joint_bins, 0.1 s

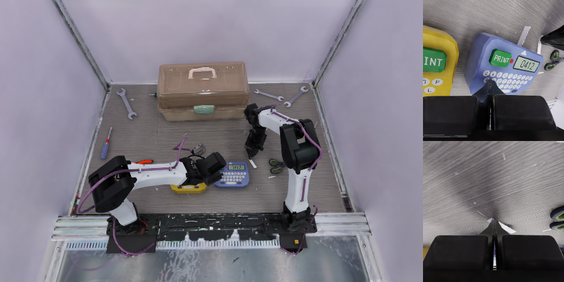R joints 17 116 79 -57 -2 42, 297 -182 15, -10 1 -100, -41 -91 3, 0. L joints -64 94 54 -19 -18 -86, 186 -32 59, 48 -30 -82, 32 -81 48, 0. Camera -171 -9 972, 50 1 -87, -1 -100 -1

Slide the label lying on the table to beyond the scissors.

128 127 127 128 128 128 0 128 128 128 128 128 128 0
